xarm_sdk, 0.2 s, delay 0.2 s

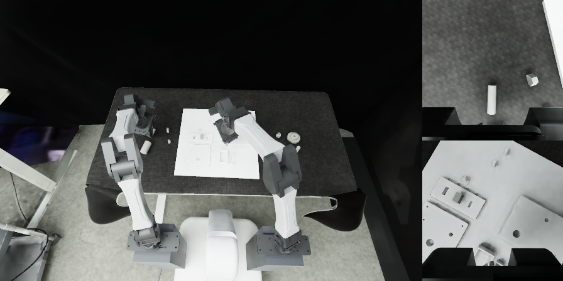R 402 -35 94, 34 17 -93, 45 -89 0, 10. L 461 341 43, 37 -11 -92, -22 -97 3, 30. Camera -122 18 969, 52 2 -85, 3 -100 -1
right.set_servo_cartesian([402.4, -34.5, 93.9, 179.7, -22.1, 27.1])
right.set_gripper_position(115)
left.set_servo_cartesian([461.1, 340.9, 42.8, 178.1, -23.0, -12.2])
left.set_gripper_position(349)

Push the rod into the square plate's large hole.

right.set_servo_cartesian([396.2, 12.1, 81.7, 179.9, -20.5, 32.4])
right.set_gripper_position(0)
left.set_servo_cartesian([465.8, 345.5, 51.8, 180.0, -24.8, -14.4])
left.set_gripper_position(356)
